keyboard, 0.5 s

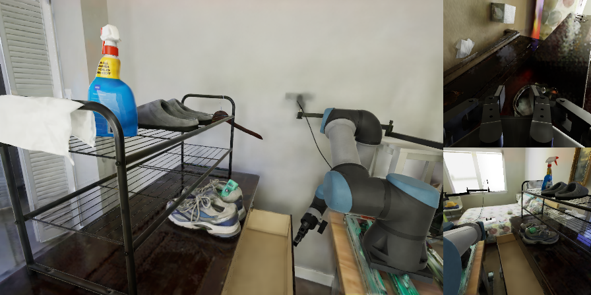R 401 700 895, -65 44 -62, -14 -87 -48, 35. Camera 447, 1 26 96, 100 -5 0

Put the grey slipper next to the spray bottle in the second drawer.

> d11 r59 w12 i3 e1 l1
